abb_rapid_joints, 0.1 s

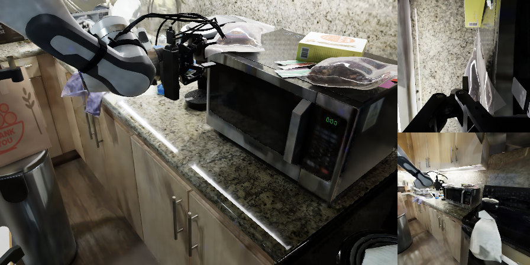R joints 29 15 -4 -110 -143 138 63, 741 271 309, 100 3 0, 0 0 -100, 57. Camera 308 -470 605, 39 75 -54, 88 -47 0
MoveAbsJ [28.7,14.7,-3.9,-110.2,-143.4,138.2,63.1], vmax, fine, tool0;
g_MoveTo 56.9;

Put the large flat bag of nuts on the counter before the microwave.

MoveAbsJ [27.1,15.9,-4.2,-107.4,-144.7,140.5,63.6], vmax, fine, tool0;
